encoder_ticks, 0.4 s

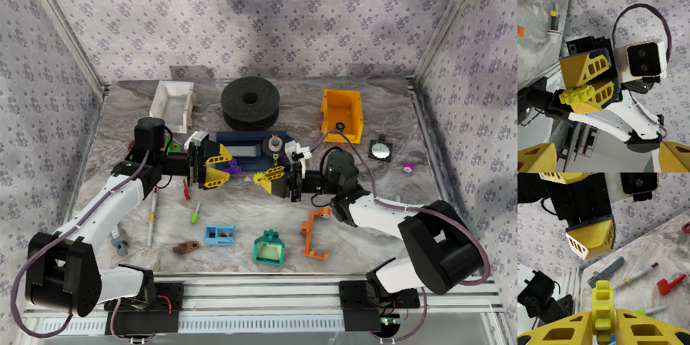R joints 29 81 29 49 -56 26, 234 -14 213, 8 100 -4, 87 -9 -49, 10. L joints -15 74 48 -7 74 -74, 248 79 254, 0 -99 -16, 28 -16 95, 53. Camera -161 -6 947, 49 1 -87, -1 -100 -1
2383,2974,2379,2611,1412,2345,10,1877,2887,2592,1969,2887,1204,53

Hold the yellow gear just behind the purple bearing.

2410,3030,2387,2817,1442,2415,0,1859,2897,2577,2023,2904,1141,53
